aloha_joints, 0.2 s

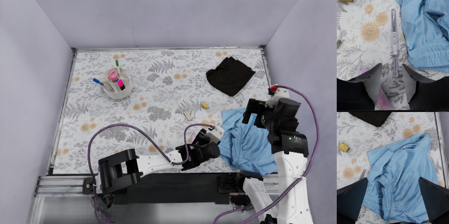R joints -11 55 54 -43 -1 0, 263 -351 189, 72 -12 -69, -17 -99 -1, 93. L joints -76 116 73 0 -29 -23, 194 -162 45, 64 -50 -59, -63 -78 -2, 38. Camera 4 9 896, 37 0 -93, -1 -100 -1
[-1.322, 2.017, 1.269, -0.002, -0.510, -0.404, 0.41, -0.184, 0.962, 0.941, -0.743, -0.016, 0.002, 1.00]

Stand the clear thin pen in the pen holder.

[-1.324, 2.055, 1.298, -0.004, -0.530, -0.426, 0.31, -0.184, 0.962, 0.941, -0.743, -0.016, 0.002, 1.00]
